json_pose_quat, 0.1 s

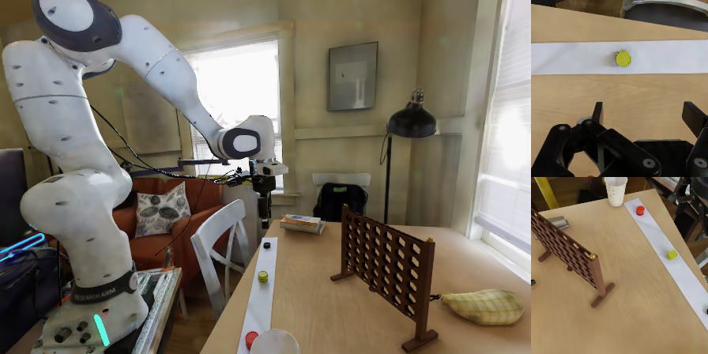R 416 146 204, 1 -3 -100, 27 96 -2, 87. Camera 309 -522 492, 16 97 -19, 98 -17 -5
{"arm": {"position": [0.416, 0.146, 0.204], "rotation": [0.008, 0.139, 0.990, -0.012], "gripper": 0.087}}

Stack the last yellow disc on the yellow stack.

{"arm": {"position": [0.422, 0.153, 0.220], "rotation": [-0.002, 0.130, 0.992, -0.002]}}
